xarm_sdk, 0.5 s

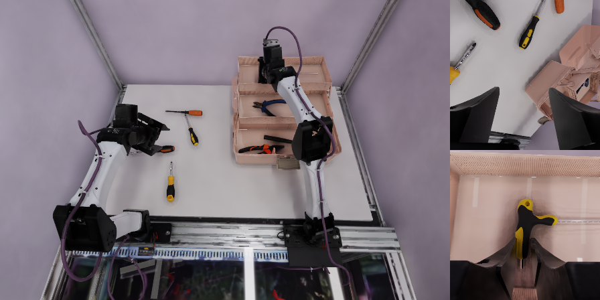R 612 -143 210, 83 7 -55, 6 -100 -3, 19. L 299 246 199, 61 -14 -78, 68 -40 61, 70. Camera -205 -8 944, 52 2 -85, 3 -100 -1
right.set_servo_cartesian([611.7, -143.0, 210.1, -177.4, -56.8, 1.5])
right.set_gripper_position(179)
left.set_servo_cartesian([299.1, 246.4, 199.4, 141.9, -8.6, 66.4])
left.set_gripper_position(643)

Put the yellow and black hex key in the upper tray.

right.set_servo_cartesian([623.2, -149.7, 204.9, -180.9, -58.8, 1.9])
right.set_gripper_position(345)
left.set_servo_cartesian([299.2, 246.4, 199.5, 141.9, -8.7, 66.5])
left.set_gripper_position(650)
